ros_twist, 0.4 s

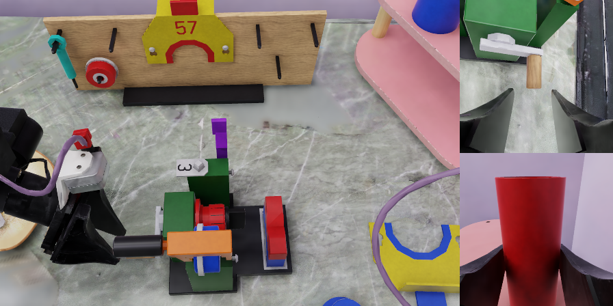R 447 -463 425, 89 0 45, 0 -100 0, 57. L 210 157 118, -14 -87 -47, -94 -3 33, 46. Camera 5 -10 706, 51 1 -86, 1 -100 -1

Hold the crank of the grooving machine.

right_twist: {linear: {x: 0.000, y: 0.000, z: 0.000}, angular: {x: -0.01, y: 0.00, z: 0.00}}
right_gripper: {position: 0.045}
left_twist: {linear: {x: -0.001, y: -0.029, z: -0.020}, angular: {x: -0.01, y: -0.02, z: 0.05}}
left_gripper: {position: 0.046}
